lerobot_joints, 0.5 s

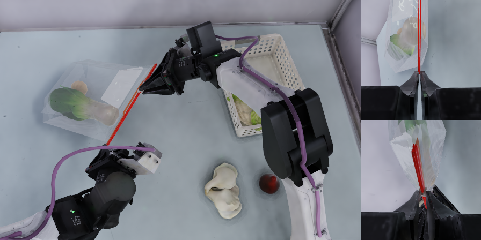R joints 24 131 102 -18 -50 65, 430 47 137, 11 88 -46, -28 -42 -86, 10. L joints -60 73 28 13 -54 27, 267 134 133, 95 -3 -31, -27 -60 -75, 2. Camera -8 -25 809, 45 -2 -89, -4 -100 0
{"right_j1.pos": 23.7, "right_j2.pos": 130.7, "right_j3.pos": 102.3, "right_j4.pos": -18.0, "right_j5.pos": -50.1, "right_j6.pos": 65.1, "right_grip.pos": 12, "left_j1.pos": -60.0, "left_j2.pos": 73.2, "left_j3.pos": 28.4, "left_j4.pos": 13.0, "left_j5.pos": -53.6, "left_j6.pos": 26.6, "left_grip.pos": 2}

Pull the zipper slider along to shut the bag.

{"right_j1.pos": 19.3, "right_j2.pos": 138.5, "right_j3.pos": 105.6, "right_j4.pos": -15.2, "right_j5.pos": -49.2, "right_j6.pos": 60.0, "right_grip.pos": 0, "left_j1.pos": -61.9, "left_j2.pos": 83.8, "left_j3.pos": 18.3, "left_j4.pos": 38.3, "left_j5.pos": -54.6, "left_j6.pos": 29.2, "left_grip.pos": 0}
